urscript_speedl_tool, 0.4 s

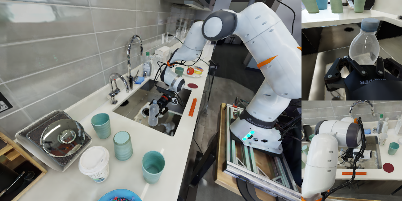R 42 573 602, -63 41 -66, -72 0 69, 69. Camera 681, 3 60 80, 100 -5 0

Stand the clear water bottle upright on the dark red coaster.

speedl(in_tool([0.121, -0.008, -0.048, 0.00, 0.00, 0.00]), a=5)
rq_move(172)
